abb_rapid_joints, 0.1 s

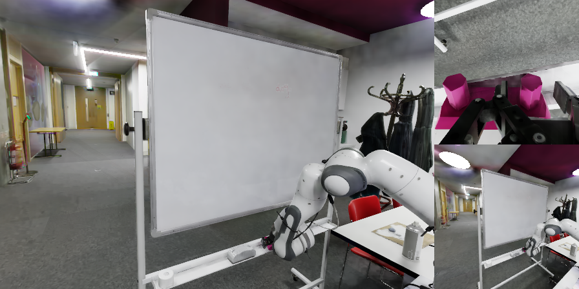R joints 31 57 -20 -114 22 197 20, 668 48 -43, 54 -19 -82, 33 94 0, 61. Camera -128 861 652, 86 -50 -14, -50 -87 4
MoveAbsJ [31.3,57.4,-19.5,-114.2,22.5,196.9,20.5], vmax, fine, tool0;
g_MoveTo 61.5;

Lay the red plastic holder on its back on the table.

MoveAbsJ [31.3,57.8,-19.7,-113.8,22.5,196.8,20.5], vmax, fine, tool0;
g_MoveTo 62.0;
